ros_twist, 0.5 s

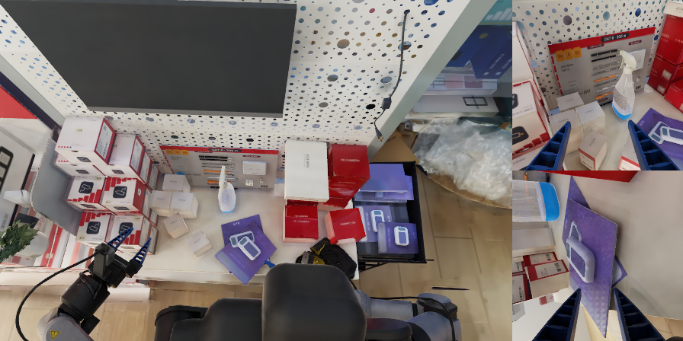R 217 14 41, 48 72 -51, -27 -43 -86, 35. L 244 400 320, 87 -41 -26, -43 -90 1, 59. Camera 78 55 1200, 41 2 -91, 5 -100 0

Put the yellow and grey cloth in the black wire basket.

right_twist: {linear: {x: 0.010, y: 0.013, z: 0.129}, angular: {x: 0.01, y: -0.01, z: 0.00}}
right_gripper: {position: 0.035}
left_twist: {linear: {x: 0.000, y: 0.000, z: 0.000}, angular: {x: 0.00, y: 0.00, z: 0.00}}
left_gripper: {position: 0.060}
